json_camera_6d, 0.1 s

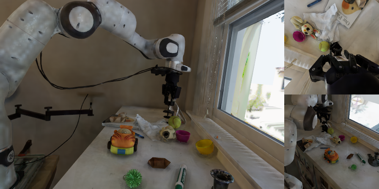R 143 45 852, -10 99 13, -41 -16 90, 56. Camera 266, 8 -99 -14
{"arm": {"position": [0.143, 0.045, 0.852], "rotation": [-0.907, -0.038, -0.420, -0.410, -0.157, 0.899], "gripper": 0.056}}

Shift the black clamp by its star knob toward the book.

{"arm": {"position": [0.143, 0.048, 0.852], "rotation": [-0.905, -0.017, -0.425, -0.417, -0.154, 0.896], "gripper": 0.056}}
